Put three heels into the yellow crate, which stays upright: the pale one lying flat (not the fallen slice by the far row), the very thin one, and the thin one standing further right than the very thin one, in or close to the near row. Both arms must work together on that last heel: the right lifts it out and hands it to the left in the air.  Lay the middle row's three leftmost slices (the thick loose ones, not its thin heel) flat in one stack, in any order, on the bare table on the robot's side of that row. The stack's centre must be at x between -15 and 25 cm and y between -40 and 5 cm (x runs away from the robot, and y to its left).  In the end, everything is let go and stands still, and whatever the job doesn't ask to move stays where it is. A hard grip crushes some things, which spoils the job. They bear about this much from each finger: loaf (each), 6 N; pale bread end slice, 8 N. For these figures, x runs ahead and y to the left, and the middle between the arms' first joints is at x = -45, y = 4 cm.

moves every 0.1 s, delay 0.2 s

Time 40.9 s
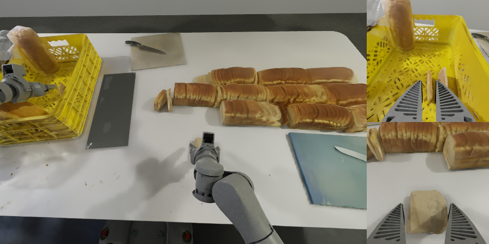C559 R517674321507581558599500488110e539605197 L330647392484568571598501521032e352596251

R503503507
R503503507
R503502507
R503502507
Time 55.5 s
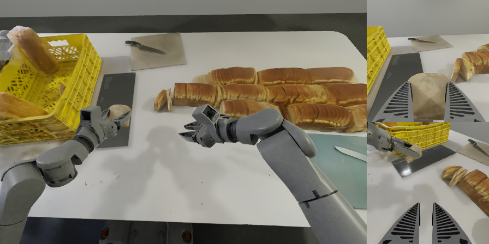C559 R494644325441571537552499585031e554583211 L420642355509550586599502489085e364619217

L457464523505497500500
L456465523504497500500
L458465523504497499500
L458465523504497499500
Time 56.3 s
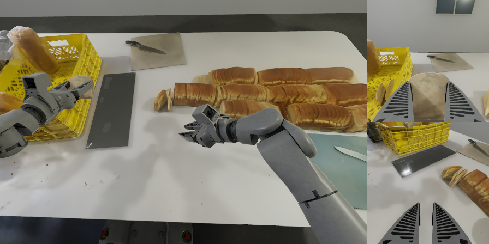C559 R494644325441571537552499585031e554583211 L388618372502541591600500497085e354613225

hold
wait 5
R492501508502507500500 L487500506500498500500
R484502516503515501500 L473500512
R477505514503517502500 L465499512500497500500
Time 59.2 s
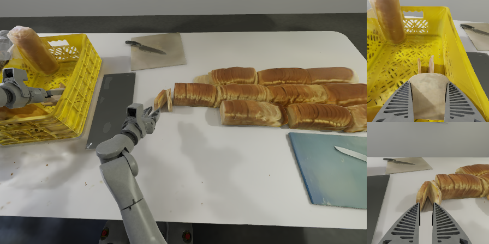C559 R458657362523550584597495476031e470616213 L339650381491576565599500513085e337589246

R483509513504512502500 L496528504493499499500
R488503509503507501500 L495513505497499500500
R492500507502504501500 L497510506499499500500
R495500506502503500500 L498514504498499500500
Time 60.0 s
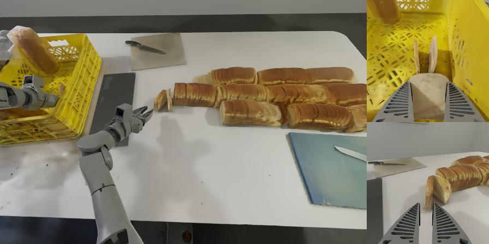C559 R451663367537547580591498459031e455607222 L339666382492583555599500514084e339580255

R502498501 L498506503
R502497501 L499503504
R502498501 L499503502500500500500
R501498501 L498504502
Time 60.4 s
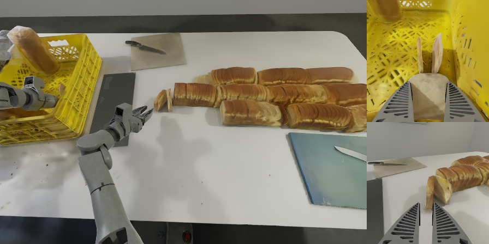C559 R451663367537547580591498459031e455606223 L338669383492584554599500515084e339578257

R501498501 L498504503
L498504503
L499503502
L498501502500500501510
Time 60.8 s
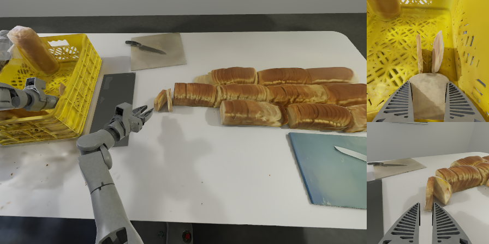C559 R452663367537547580591498458031e455606223 L338671383492584553599500515084e339577257

L498500502500500501510
L499499503501500501507
L499499502
L499500502
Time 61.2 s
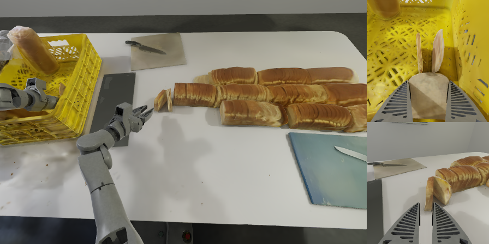C559 R452663367537547580591498458031e455606223 L338671383492584553599500515093e340577258

L498500501
hold
hold
hold
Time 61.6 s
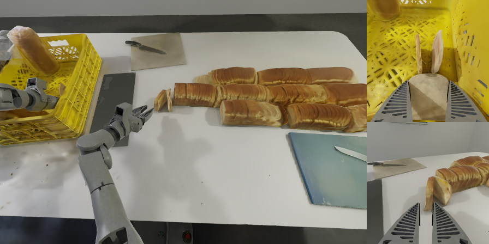C559 R452662367537547580591498458031e455606224 L338671383492584554599500515093e340577258

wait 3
R506506511
R511512521
R507508517
R506507515500500501495
R506510515500500501495
R507509515
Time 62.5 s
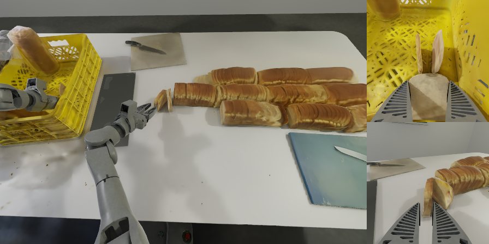C559 R456666374538546580591498458030e456603230 L338671383492584554599500515093e340577258

R504507512
R502505510
R501505508
R501504507e504497508
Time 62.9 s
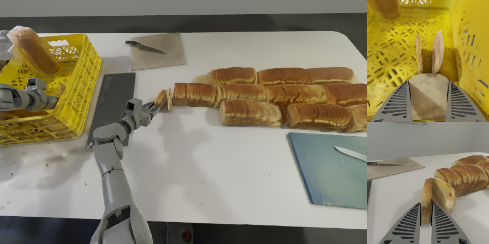C559 R459669378538546580591498458026e456600235 L338671383492584554599500515093e340577258

R500504505e504498507
R506502506
R504503505
R501504505
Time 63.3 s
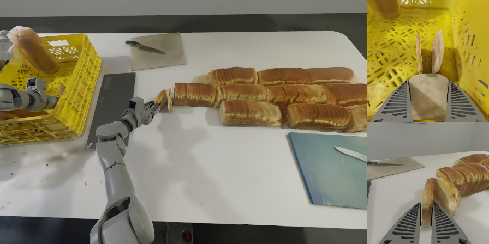C559 R460670381538546580591498458026e457597239 L338671383492584554599500515093e340577258

R499503503
R498502501e501500501
R498502500
R503501500
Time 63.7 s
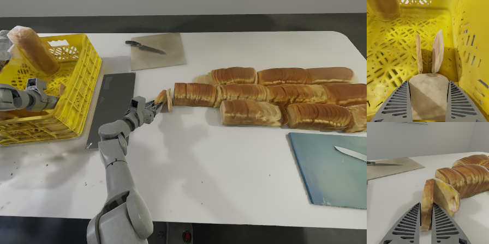C559 R460671382537547580591499458026e456595241 L338671383492584554599500515093e340577258

R501502499
R499502499
R499502499
R499502499
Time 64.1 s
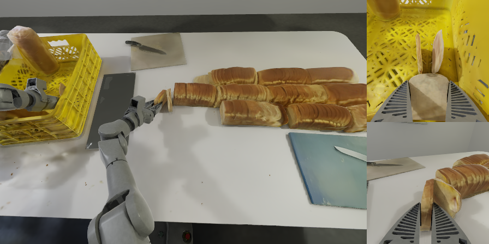C559 R461670382538546580591498458026e457596241 L338671383492584554599500515093e340577258

hold
hold
R500500500500499500495
R500500500500499500495
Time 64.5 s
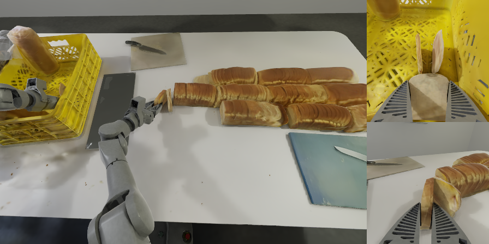C559 R461671382538547580591498458026e457596241 L338671383492584554599500515093e340577258

R501503499
hold
hold
R499498501
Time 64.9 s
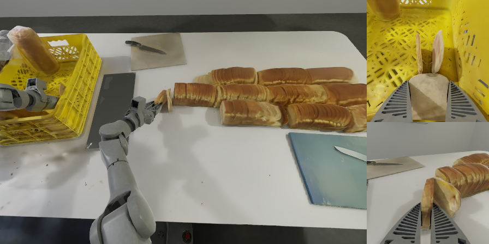C559 R461671382538547580591498458021e458597241 L338671383492584554599500515093e340577258

hold
hold
hold
hold
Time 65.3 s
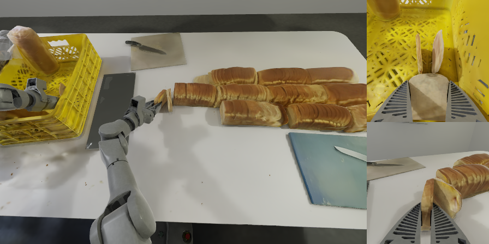C559 R461670382537546580591499459021e458597241 L338671383492584554599500515093e340577258

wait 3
R500500500500500500505
R500500500500500500505
hold
hold
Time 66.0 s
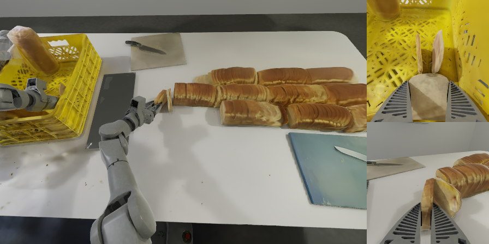C559 R461671382537547580591499459024e458597241 L338671383492584554599500515093e340577258

R500500500500500500494
R500500500500500500494
hold
hold
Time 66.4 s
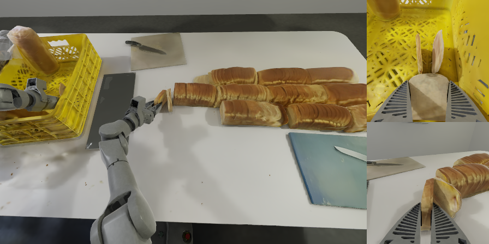C559 R461671382537547580591499459019e458597241 L338671383492584554599500515093e340577258

hold
hold
R500500500500500500505
R500500500500500500505
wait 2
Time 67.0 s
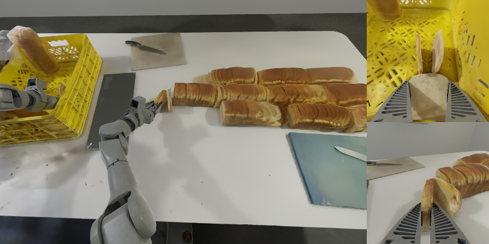C559 R461671382537547580591499459022e458597241 L338671383492584554599500515093e340577258

R500500500500500500494
R500500500500500500494
hold
hold
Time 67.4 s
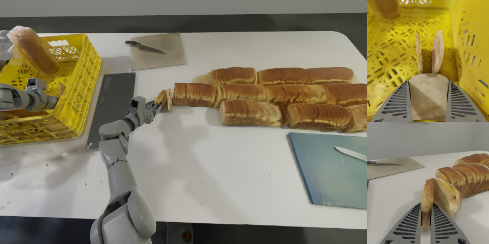C559 R461671382537547580591499459017e458597241 L338671383492584554599500515093e340577258

hold
hold
R500500500500500500505
R500500500500500500505
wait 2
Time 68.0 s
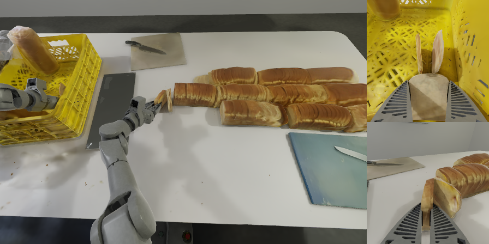C559 R461671382537547580591499459020e458597241 L338671383492584554599500515093e340577258

R500500500500500500495
R500500500500500500495
hold
hold
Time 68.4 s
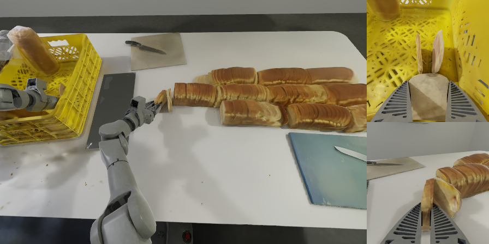C559 R461671382537547580591499459017e458597240 L338671383492584554599500515093e340577258

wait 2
R494491489
R489482478
R489483475500499497500
R491488477499497493500
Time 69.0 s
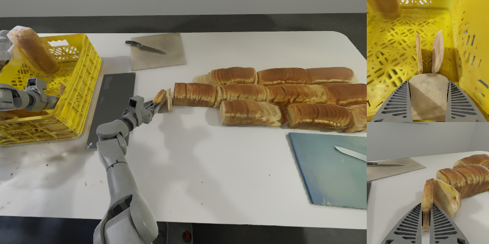C559 R458666379537547581591499459017e459601236 L338671383492584554599500515093e340577258

R492489483498495490500
R494491488498495489500
R495491491498493485500e497503491
R495490492497492483500e496502491
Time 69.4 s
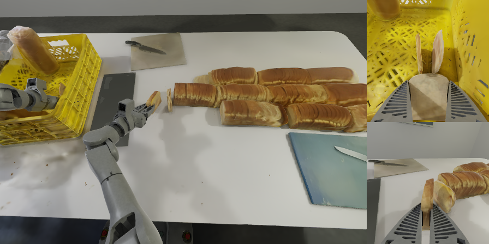C559 R453662372537544582593487465017e461607229 L338671383492584554599500515093e340577258

R491494490496491483500
R490491492497491482500
R494491492497491482500
R495490493497491482500e499503492
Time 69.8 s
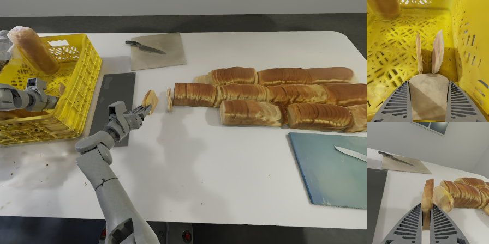C559 R449659368537539584590463478017e461609226 L338671383492584554599500515093e340577258

R496488494497491482500e497502491
R492494491496492483500
R495495495498495490500
R501497500500499497500
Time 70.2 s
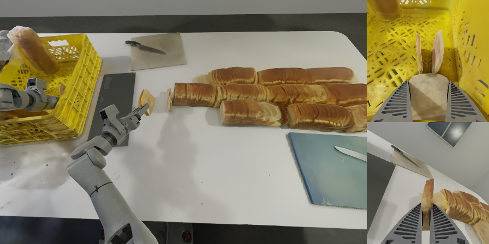C559 R446655365535535587580441492017e462610223 L338671383492584554599500515093e340577258

R502496502
R501497502
R501496502
R501496502
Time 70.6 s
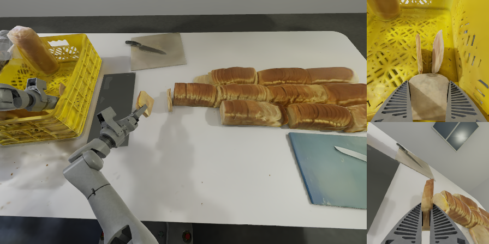C559 R446656365535535587579439493017e462610223 L338671383492584554599500515093e340577258

R500497502
R500497501
hold
hold
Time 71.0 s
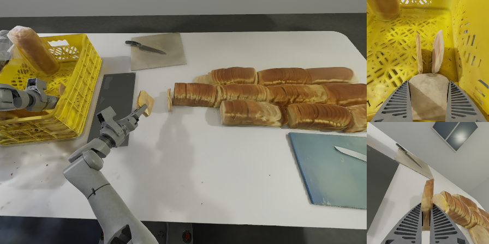C559 R446655365535534587578438493017e462611223 L338671383492584554599500515093e339578257

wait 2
R513502492499497494500 L501486495
R525504484498493488500 L502472490
R526510483497494488500 L503476488
R528511482496494488500e525515479 L503477489501501501500
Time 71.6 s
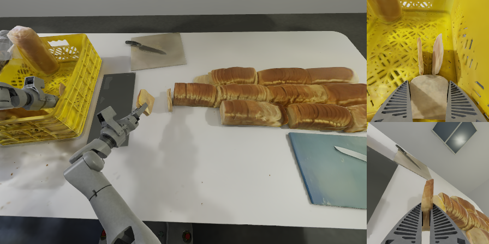C559 R450653363533532589574433496017e467613220 L338665382491583555599500515093e338579255

R529510480496493486500e530514477 L503471491504502501500
R525514480496495489500 L503477492503502500500e487505484
R526511482497494488500 L502478492504501501500e487503484
R529509481497493486500 L498469495507501502500
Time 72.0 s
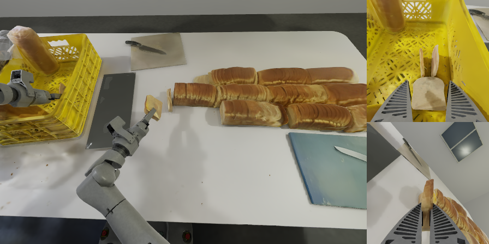C559 R460656356531530590562422505017e480619214 L339654379492581558599500514093e334582249

R535510478496493484500 L499465497509502502500
R535510478496493484500 L501466497509502502500
R528508483497494488500 L502476497507501501500
R529508483497494488500 L502476498508502501500e484495482
